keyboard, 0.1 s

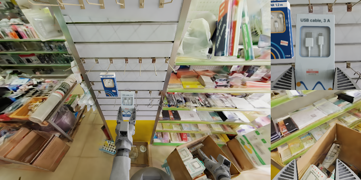R 533 873 226, 26 68 69, 85 18 -50, 77. L -57 498 375, 2 5 100, 100 5 -2, 82. Camera 1901, -1 66 75, 100 1 0

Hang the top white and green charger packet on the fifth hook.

R> d19 f19 s6 k3 e2 l2 z7 L> a5 r8 w7 l1 x3
